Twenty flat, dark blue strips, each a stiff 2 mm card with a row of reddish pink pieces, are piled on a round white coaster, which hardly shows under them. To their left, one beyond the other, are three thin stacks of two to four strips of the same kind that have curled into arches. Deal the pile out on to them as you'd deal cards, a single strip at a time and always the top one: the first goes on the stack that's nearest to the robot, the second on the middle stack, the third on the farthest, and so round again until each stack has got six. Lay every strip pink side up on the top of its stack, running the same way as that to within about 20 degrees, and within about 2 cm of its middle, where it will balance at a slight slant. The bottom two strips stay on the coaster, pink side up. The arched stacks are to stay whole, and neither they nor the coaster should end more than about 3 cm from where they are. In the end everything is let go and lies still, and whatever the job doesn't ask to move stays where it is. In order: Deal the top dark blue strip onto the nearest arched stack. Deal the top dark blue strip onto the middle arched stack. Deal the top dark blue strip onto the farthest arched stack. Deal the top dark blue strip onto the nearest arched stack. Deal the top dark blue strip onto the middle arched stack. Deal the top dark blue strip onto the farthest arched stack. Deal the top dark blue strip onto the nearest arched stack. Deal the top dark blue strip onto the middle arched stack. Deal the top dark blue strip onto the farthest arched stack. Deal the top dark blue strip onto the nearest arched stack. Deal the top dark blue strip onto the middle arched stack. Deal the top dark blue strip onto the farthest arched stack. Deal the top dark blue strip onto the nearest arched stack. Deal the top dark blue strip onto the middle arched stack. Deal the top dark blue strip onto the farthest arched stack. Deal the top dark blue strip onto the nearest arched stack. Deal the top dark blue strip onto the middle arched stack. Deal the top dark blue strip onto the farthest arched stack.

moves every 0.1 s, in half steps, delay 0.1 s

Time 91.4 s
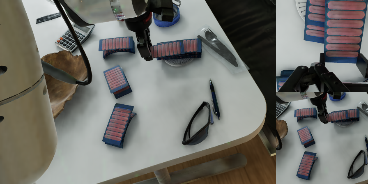C551 R467665408500600499504499400056e465523321

R482488433507462493490
R478490428507460493490
R476490424507456493490
R480490436507462493490
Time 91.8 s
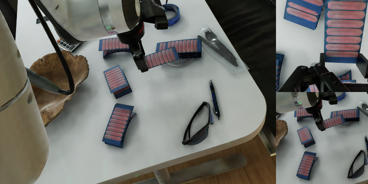C551 R463665398501600500522500402056e463517315

R477490432507460493490
R475488429510456492490
R479488441509460494490
R476488434509458494490
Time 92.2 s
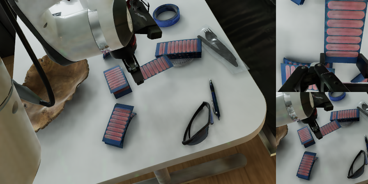C551 R458665387503600502540501408056e461513310

R474486430509456494490
R478486442509462494490
R474486438509458494490
R472486434509454494490
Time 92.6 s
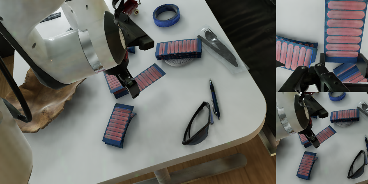C551 R454665376504600504556501417056e458510304

R476486446509460494490
R472486441509460494490
R467484438511456495490
R469484449509460497490
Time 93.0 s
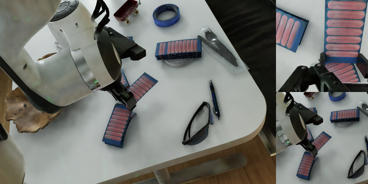C551 R450665365505600506570500429056e456507299

R466486442509458497490
R464486438511454495490
R466486449509460497490
R467496452509466497490
